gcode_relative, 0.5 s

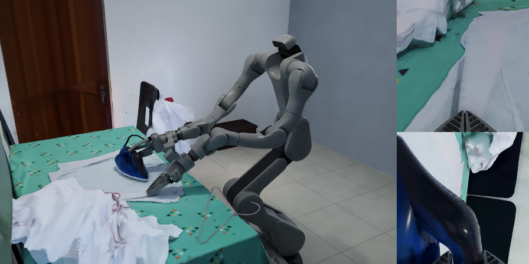R 643 -37 114, 97 10 -22, 20 17 96, 32. L 606 203 20, 83 4 -56, 5 -100 0, 0. Base. Camera 840 1623 825, -29 -89 -34, -95 31 0

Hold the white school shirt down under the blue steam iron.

T1 G91 G1 X-3.9 Y-2.9 Z9.9 A-0.1 B1.1 C0.3 S0.0
T2 G91 G1 X-4.7 Y-0.8 Z14.6 A0.2 B0.7 C-0.3 S0.0
